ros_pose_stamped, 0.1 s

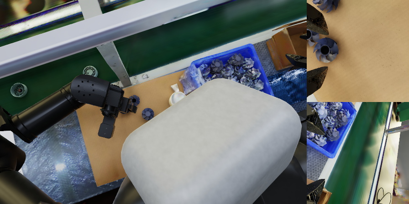R 267 -548 198, 69 41 -59, 49 -87 -2, 92. L 286 130 9, 1 0 -100, 57 82 1, 69. Camera 144 38 847, 14 -5 -99, -34 -94 0
right_pose: {position: {x: 0.2672, y: -0.5485, z: 0.1980}, orientation: {x: -0.864, y: -0.221, z: -0.434, w: 0.125}}
right_gripper: {position: 0.0924}
left_pose: {position: {x: 0.2862, y: 0.1299, z: 0.0094}, orientation: {x: 0.300, y: 0.954, z: 0.003, w: 0.003}}
left_gripper: {position: 0.0691}

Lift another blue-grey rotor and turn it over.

right_gripper: {position: 0.0909}
left_pose: {position: {x: 0.2853, y: 0.1290, z: 0.0089}, orientation: {x: 0.300, y: 0.954, z: 0.002, w: 0.002}}
left_gripper: {position: 0.0670}
